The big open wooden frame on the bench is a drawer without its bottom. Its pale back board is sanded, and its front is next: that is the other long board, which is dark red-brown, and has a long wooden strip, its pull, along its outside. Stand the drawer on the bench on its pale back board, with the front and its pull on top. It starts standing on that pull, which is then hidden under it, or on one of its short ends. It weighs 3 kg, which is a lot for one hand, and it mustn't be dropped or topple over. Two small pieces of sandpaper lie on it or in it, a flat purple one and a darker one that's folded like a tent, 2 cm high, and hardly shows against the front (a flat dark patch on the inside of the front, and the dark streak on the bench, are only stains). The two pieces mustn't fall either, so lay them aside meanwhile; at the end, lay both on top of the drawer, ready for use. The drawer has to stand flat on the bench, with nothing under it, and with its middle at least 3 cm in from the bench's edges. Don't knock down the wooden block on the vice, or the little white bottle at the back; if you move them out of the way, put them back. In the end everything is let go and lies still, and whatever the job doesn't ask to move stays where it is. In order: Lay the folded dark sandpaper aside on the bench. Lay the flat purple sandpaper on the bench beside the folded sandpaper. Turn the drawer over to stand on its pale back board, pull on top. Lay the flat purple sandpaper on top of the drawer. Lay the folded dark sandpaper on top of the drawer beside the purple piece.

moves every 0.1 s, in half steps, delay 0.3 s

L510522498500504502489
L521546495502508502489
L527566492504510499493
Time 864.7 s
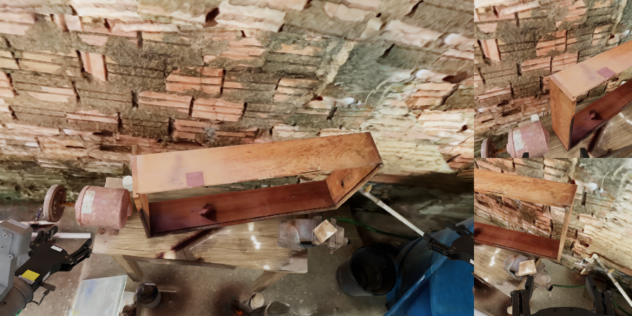C561 R647690312466557575591500542070e667695196 L436689302526557578594502467071e427687178

L529570491506508499500
L529570489506506499500e526534470
L529568489508506499500e528538471
L533564493510506496500
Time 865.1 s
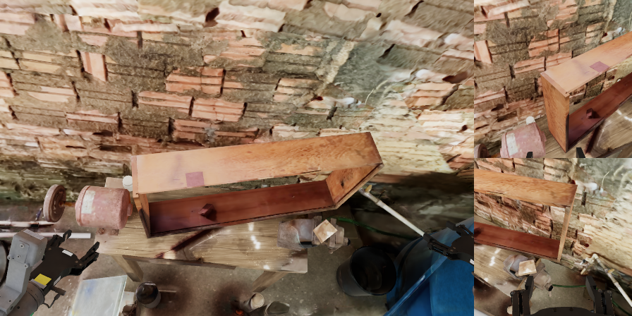C561 R647690312466557575591500542070e667695196 L440697302530554579592505461060e430689174

L531566491508506499500
L531566493508506499500
L532570495508504497500
L532570495507504495500e520522487
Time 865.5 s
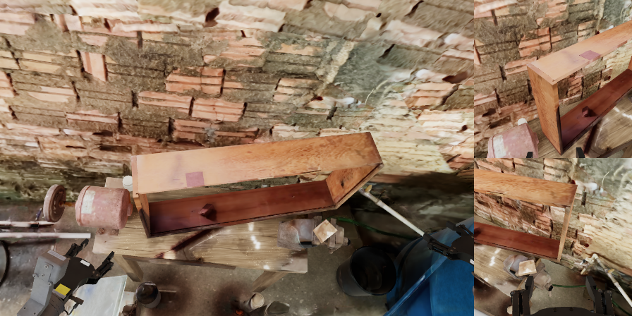C561 R647690312466557575591500542070e667695196 L446711301534548581590507458060e435694168

L534568499505502495500e515526492
L535562507507498495500
L538560508507500495500
L538562510505498493500
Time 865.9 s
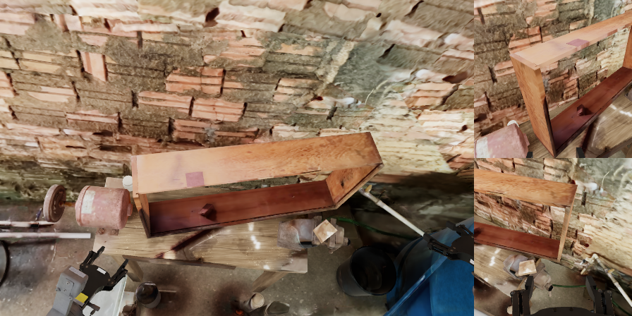C561 R647690312466557575591500542070e667695196 L452725300537543583589509455060e439697165

L537562516505496493500
L541558518505496493500
L540556524503492491500
L541552532500490490500
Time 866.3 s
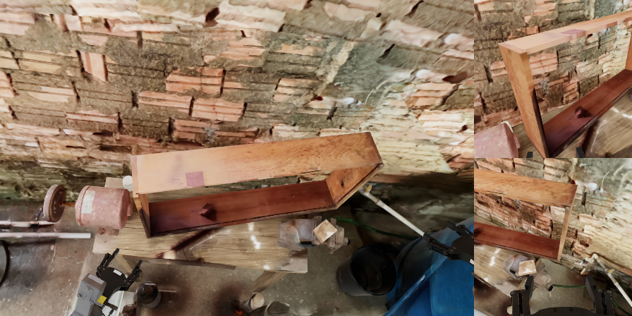C561 R647690312466557575591500542070e667695196 L459737302536537586590509458060e439700166

L544548534500492490500
L544544536499494494500
L545544540495496497500
L543540542495496497500
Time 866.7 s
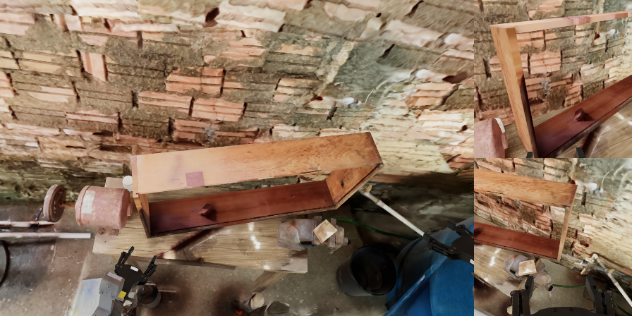C561 R647690312466557575591500542070e667695196 L466748308532533589593504464060e437705172

L543538544492500499500
L546536545486504504500
L542528548486504504500
L544524550485506506500
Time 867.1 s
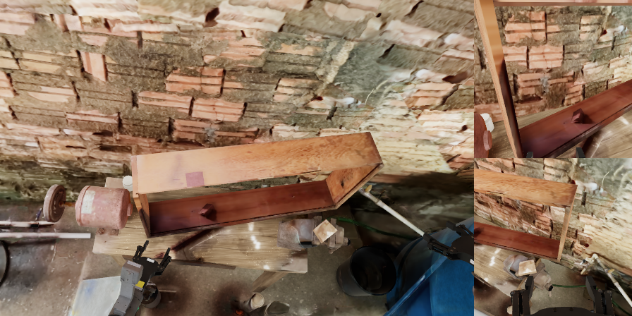C561 R647690312466557575591500542070e667695196 L475758315530535589595500468060e435713182

L545526552481510509500
L537516545485508508500
L538512547483510509500
L544520550478514512500
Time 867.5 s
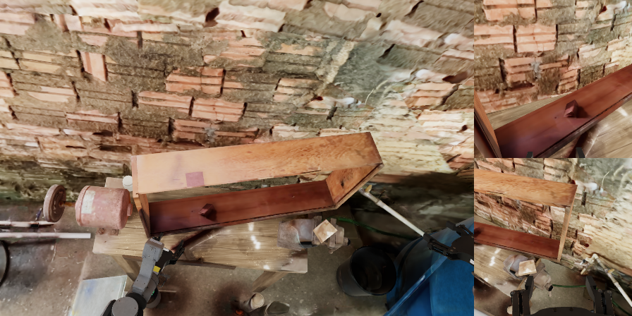C561 R647690312466557575591500542070e667695196 L484766324531549582593500464060e435721195

L528504538487510508500
L528504536489510506500
L530518536481510509500
L530510538485510508500
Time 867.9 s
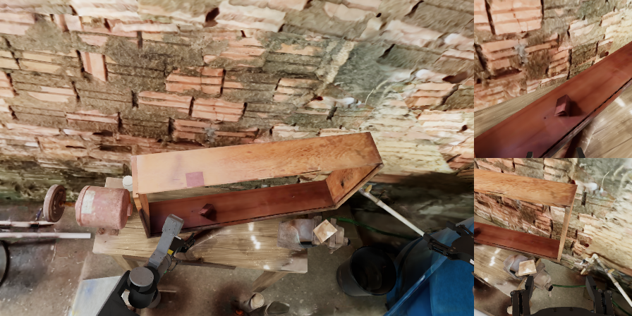C561 R647690312466557575591500542070e667695196 L491771332533562571590501457060e437727211

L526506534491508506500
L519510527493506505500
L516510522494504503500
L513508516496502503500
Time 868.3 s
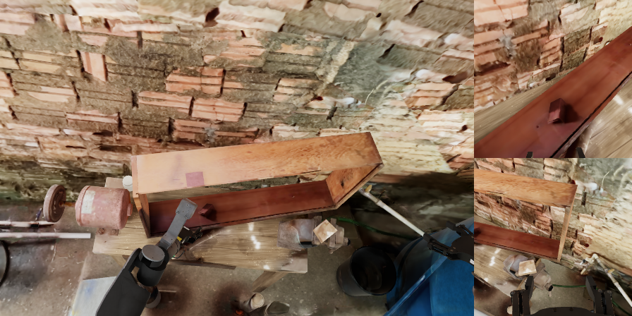C561 R647690312466557575591500542070e667695196 L497774338534572561587500451060e441729224

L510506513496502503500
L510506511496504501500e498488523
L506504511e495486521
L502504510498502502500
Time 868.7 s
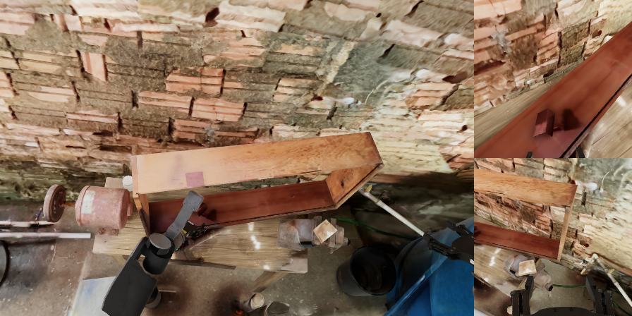C561 R647690312466557575591500542070e667695196 L499776342534575557586501449060e443729231

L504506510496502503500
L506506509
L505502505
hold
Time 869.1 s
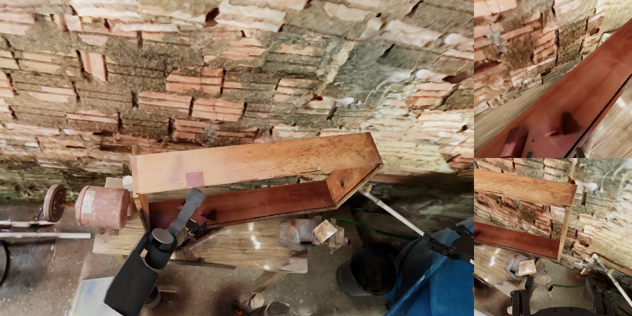C561 R647690312466557575591500542070e667695196 L501777344534576555585500447060e443728234

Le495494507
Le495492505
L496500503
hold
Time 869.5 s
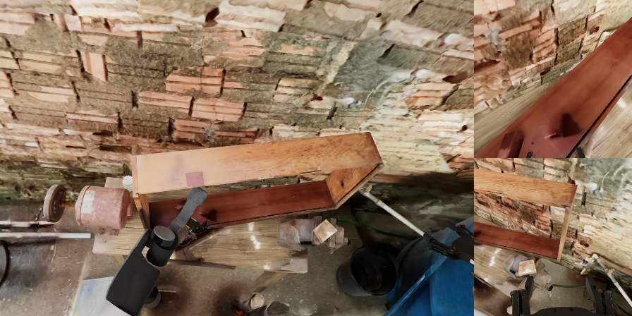C561 R647690312466557575591500542070e667695196 L502778344535577554584499446060e444728236

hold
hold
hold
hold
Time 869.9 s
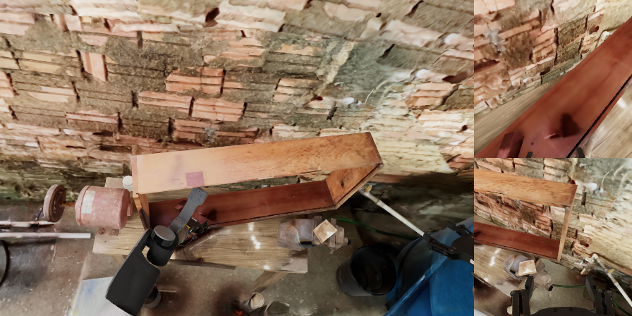C561 R647690312466557575591500542070e667695196 L502778344534577554584500446060e443727236

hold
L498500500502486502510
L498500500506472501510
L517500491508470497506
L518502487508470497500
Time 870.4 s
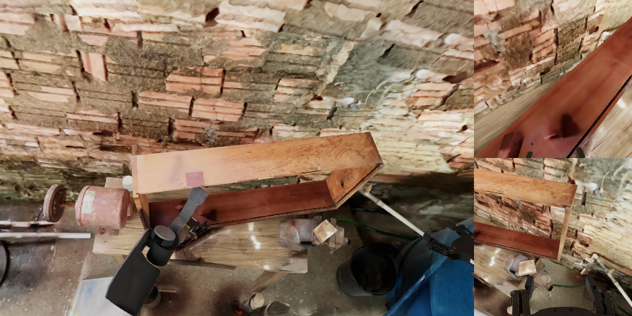C561 R647690312466557575591500542070e667695196 L501778345532577555586501449062e444728236

L518502487510470496500
L516502487509470494500e550538470
L513502490507470495500e549532476
L507500493508470499500
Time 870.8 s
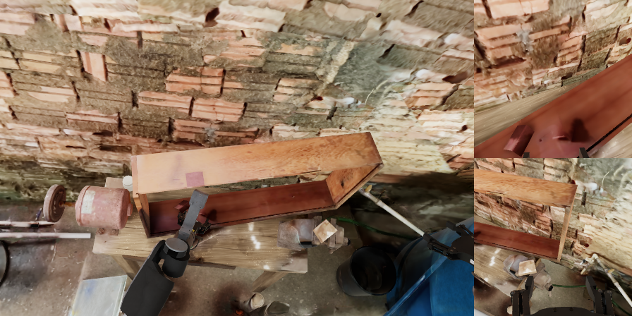C561 R647690312466557575591500542070e667695196 L500777345517573566595505470069e453737230

L505498493510468496500
L499500494508468497500
L495500497508468497500
L496498499508468497500
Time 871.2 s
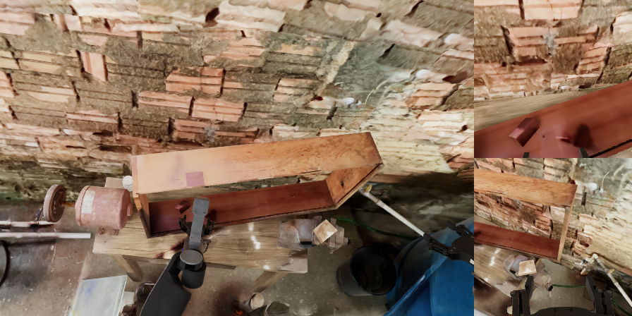C561 R647690312466557575591500542070e667695196 L500777344501568573600505494069e464744225

L500498498506468497500
L504496499504468497500
L506494499504468497500
L507490503506468497500
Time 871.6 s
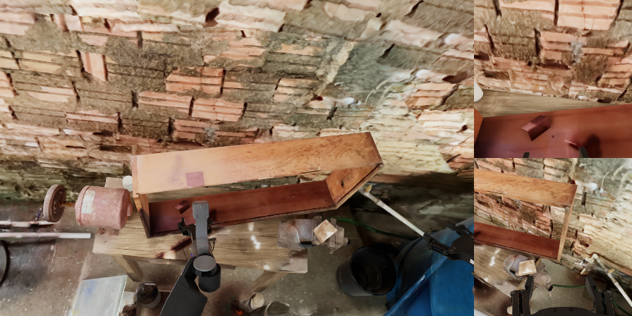C561 R647690312466557575591500542070e667695196 L498776344483563576598504518069e476748223

L505492505506468497500
L505494505504468499500
L501502508504476499500
L500506512504488497500e510494523
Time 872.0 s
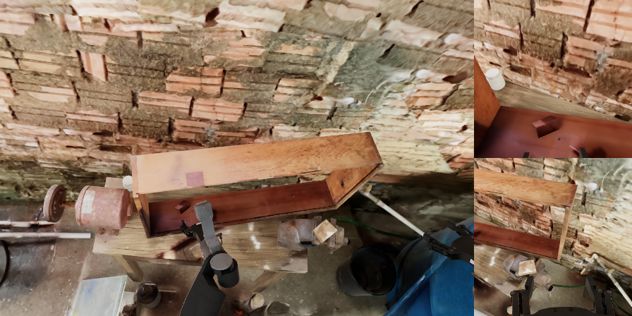C561 R647690312466557575591500542070e667695196 L498775344463560571589502545069e490750226

L493506509502490500500e499496518
L493502509502492502500
L497504509500494500500
L497504509500492500500
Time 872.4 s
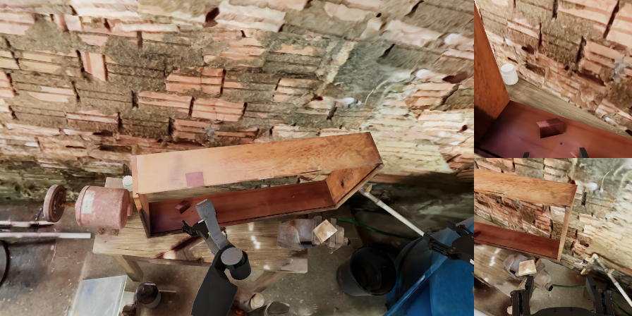C561 R647690312466557575591500542070e667695196 L497775345455559567583500555069e496749229

L495504509502492500500
L499502504
hold
hold
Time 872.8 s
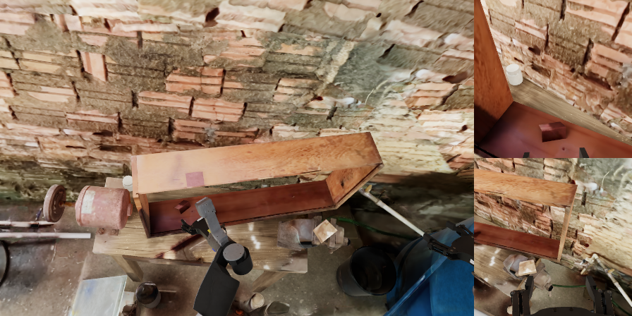C561 R647690312466557575591500542070e667695196 L496776347451558565580501560069e497748232

hold
L485512519500496498500
L473524533498492498500
L478518526498494498500
L485516523500496498500
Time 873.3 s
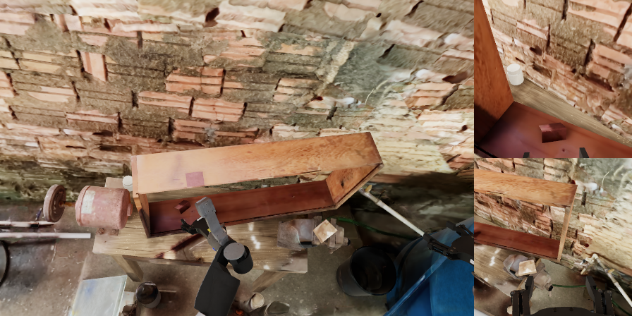C561 R647690312466557575591500542070e667695196 L496777347450558564579500561069e497747233

L483518523
L483518521e482490527
L485514519500498500500e480490525
L484506515
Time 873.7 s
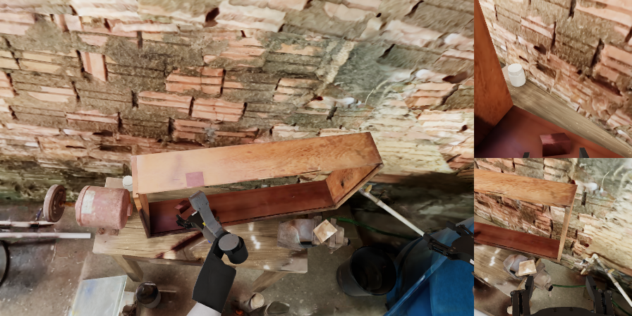C561 R647690312466557575591500542070e667695196 L491781353448559562577500564069e497746238

L489506510
L491508509
L493508509
L493506507
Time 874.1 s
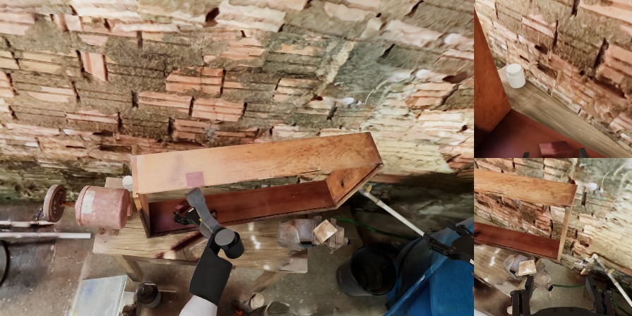C561 R647690312466557575591500542070e667695196 L488783356448559561576500565069e495744242

L491506507e484494515
L491508507e482492515
L491502507
L496502503
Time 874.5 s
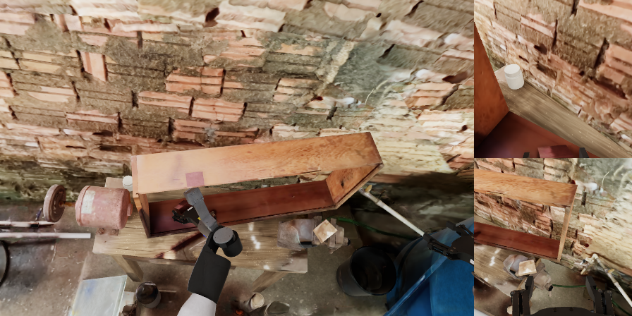C561 R647690312466557575591500542070e667695196 L488785358448559561576500565069e494744243

hold
hold
hold
hold
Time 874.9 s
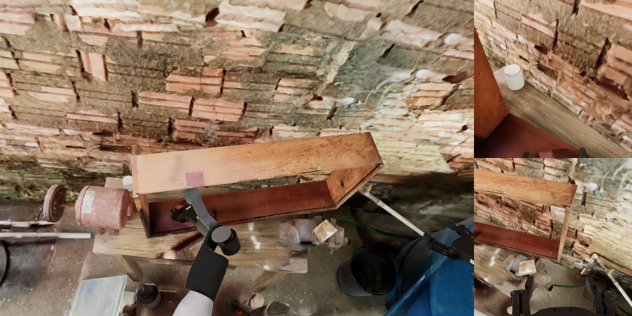C561 R647690312466557575591500542070e667695196 L486786358447559561576500565069e492743245

L500500500500500500466
L500500500500500500466
L500500500500500500479
L500500500498498500489
L500500500498498500489
L502500500500500500489
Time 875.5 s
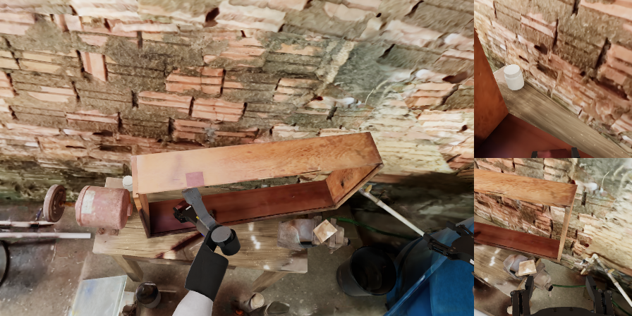C561 R647690312466557575591500542070e667695196 L486786359448559561576500565047e492743245

L502484500
L500468500500502500490
L506456497502514500490
L511454492502522500490
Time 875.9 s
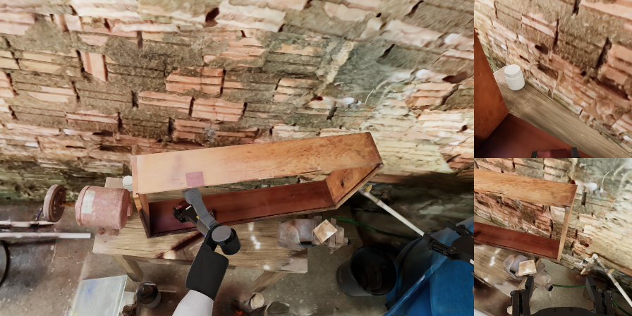C561 R647690312466557575591500542070e667695196 L486785359447559561576500565047e492743245

L520474487502520500490
L524490486502514500490
L524502484502510500490
L518502487502508500490
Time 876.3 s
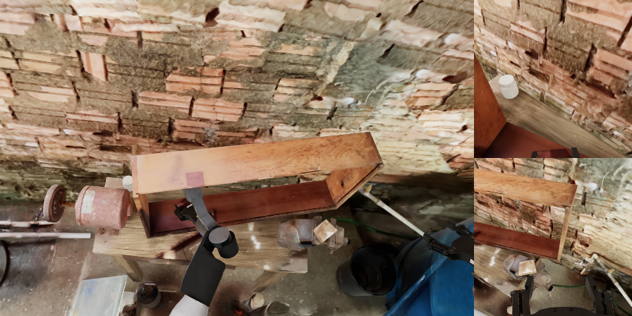C561 R647690312466557575591500542070e667695196 L488777358454559567582500557047e488744242

L515500490
L511500492500504500490
L509500494500504500490
L509500494500504502490
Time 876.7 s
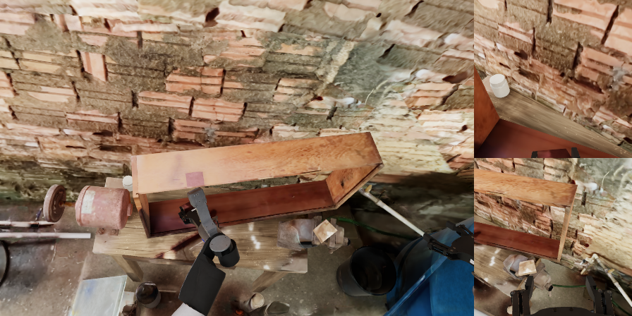C561 R647690312466557575591500542070e667695196 L493777355460558570586498551047e486746238

L509500494502506502490
L509500494
L503500495
hold
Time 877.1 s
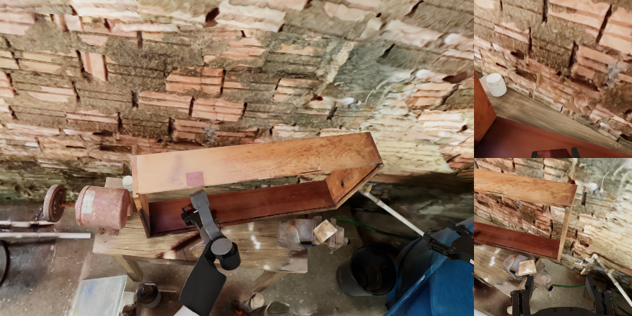C561 R647690312466557575591500542070e667695196 L495777354462558572588498548047e485746236

hold
hold
hold
hold
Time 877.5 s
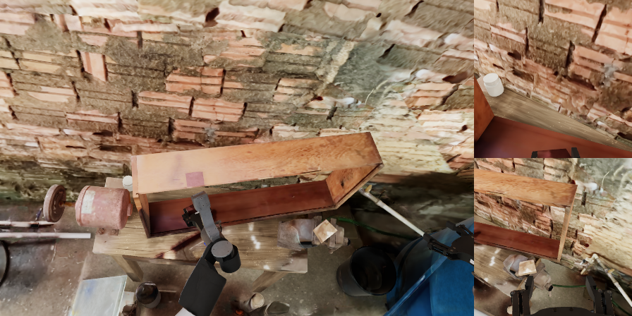C561 R647690312466557575591500542070e667695196 L496777353463558573588498547047e484747235

hold
L526502486500510500490
L552504472502520500490
L563510462502528500490
L561510460498528500490
L546508468498522502490
L550506470498524500490
L555508465494530503490
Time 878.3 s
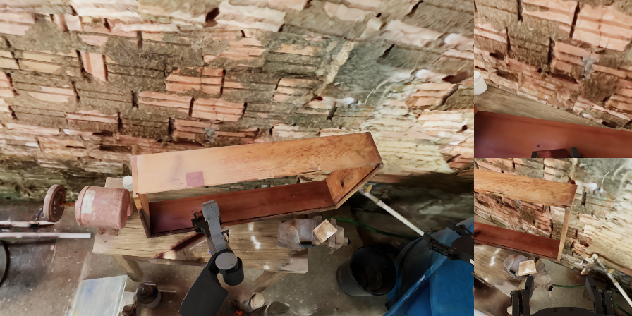C561 R647690312466557575591500542070e667695196 L508777347476557578595498531047e481748229

L539506476496522503490
L539506476496520503490
L552510468496526503490
L546510470498522500490e491502483
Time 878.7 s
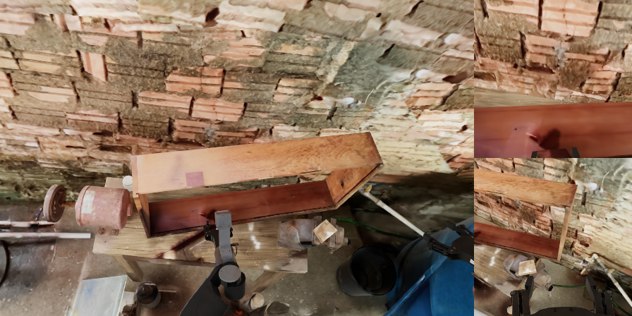C561 R647690312466557575591500542070e667695196 L518778341489558580599499515047e477748225

L542512471498520500490e495502483
L553514465498522500490
L553516465498522500490
L553520465500524500490
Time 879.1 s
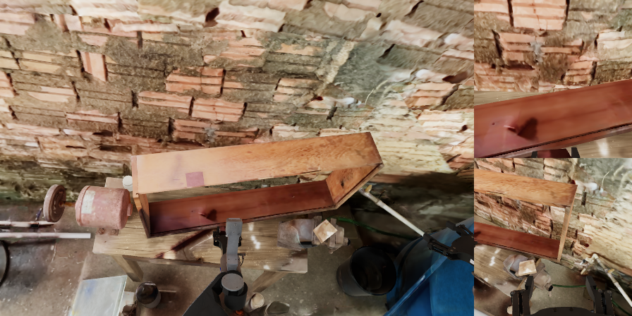C561 R647690312466557575591500542070e667695196 L527780336500559580600500500047e475748223

L550522468500524502490
L544522469500522502490
L524512484500512500490
L507520495500510500490
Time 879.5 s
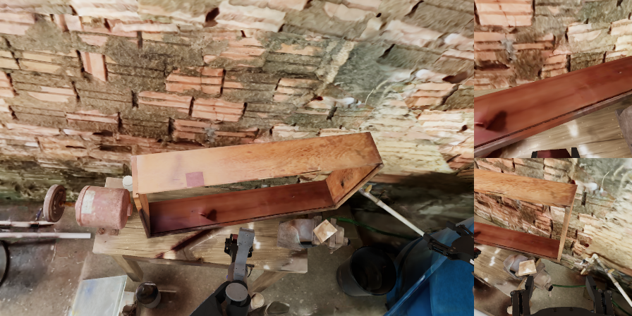C561 R647690312466557575591500542070e667695196 L538783329513560579599500484047e473748222

L504528497500514500490
L497532496498512502490
L498524500500510502490
L498514500500506502490
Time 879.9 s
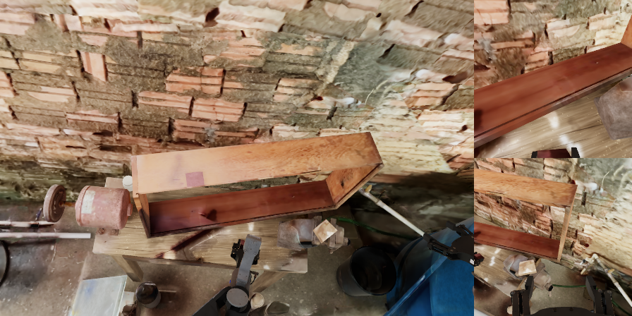C561 R647690312466557575591500542070e667695196 L544786326523559577596499473047e470747222

L494514501e501500496
L498514502
L498516500
L498514500
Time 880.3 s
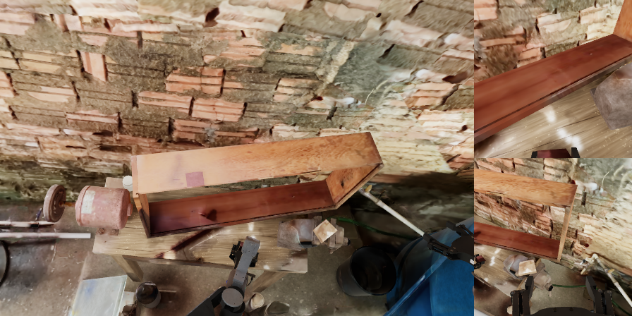C561 R647690312466557575591500542070e667695196 L544790325527559576594500467047e467746222

L500514500
L500514498500502500490
L500508498
L496506499
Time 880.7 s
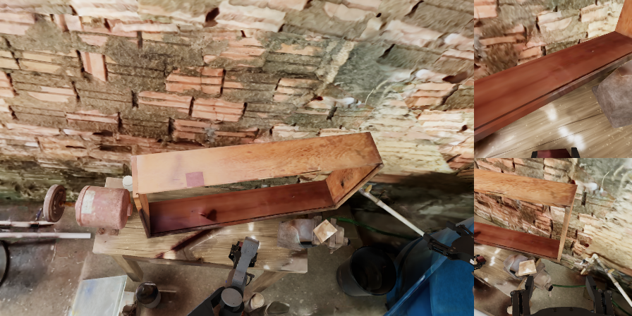C561 R647690312466557575591500542070e667695196 L544793326526560576595500467047e468746222

L498506500
L498504500
hold
hold
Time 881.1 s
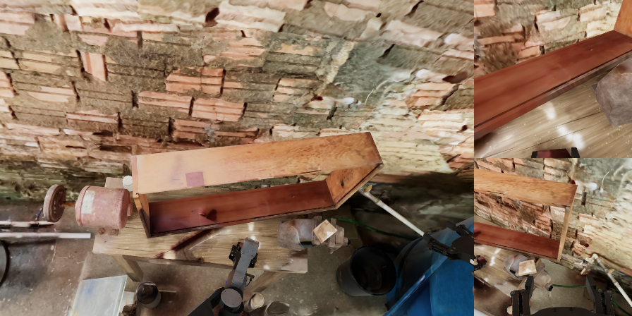C561 R647690312466557575591500542070e667695196 L544794325527559576594500467047e468746222

hold
L500500500500500500524
L500500500500500500524
L500500500500500500516
hold
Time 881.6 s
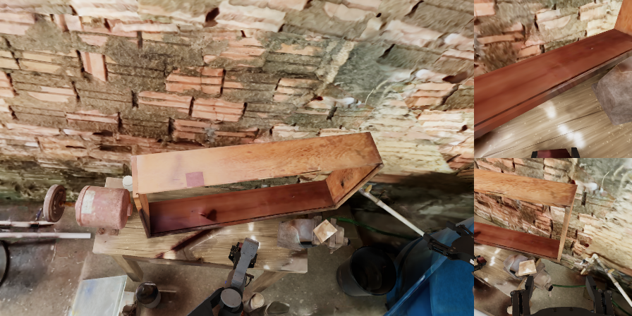C561 R647690312466557575591500542070e667695196 L544794325527560576594500466053e468746222

hold
hold
hold
L500472500
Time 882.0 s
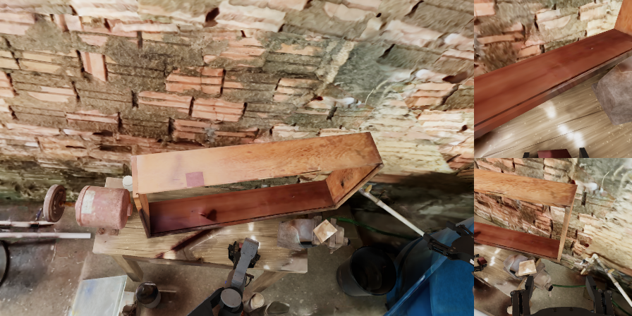C561 R647690312466557575591500542070e667695196 L544794325527560576594500466069e467746222

L500444500500496500500
L483418509499498496500
L473410510495502493500
L454406517495504495500
L452404518493508493500e473488506
L448406518493510493500e472484515
